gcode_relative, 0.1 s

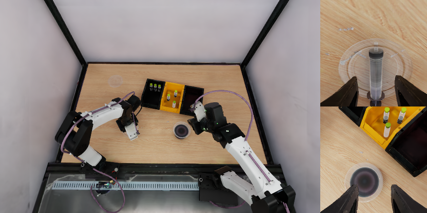R 247 -140 193, 50 45 -74, 65 -76 -1, 37. L 225 189 49, -1 1 -100, -61 80 1, 39. Camera -133 -22 968, 49 5 -87, 11 -99 0

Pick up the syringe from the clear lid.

T1 G91 G1 X0.0 Y0.0 Z0.0 A0.0 B0.0 C0.0 S36.1
T2 G91 G1 X0.2 Y0.3 Z-2.1 A0.0 B0.0 C0.0 S38.4
